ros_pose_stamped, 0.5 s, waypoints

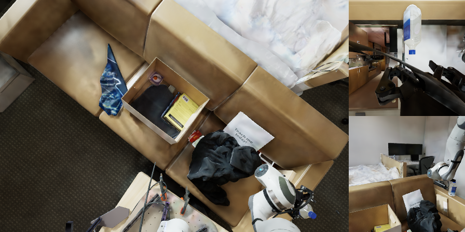R 459 -417 449, -6 -94 -33, 100 -8 2, 85. Camera 411 292 1505, 6 4 -100, 55 -83 0
pose: {position: {x: 0.4586, y: -0.4170, z: 0.4495}, orientation: {x: 0.603, y: 0.550, z: -0.418, w: 0.400}}
gripper: {position: 0.0848}

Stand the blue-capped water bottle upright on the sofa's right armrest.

pose: {position: {x: 0.4561, y: -0.4173, z: 0.4528}, orientation: {x: 0.603, y: 0.547, z: -0.425, w: 0.395}}
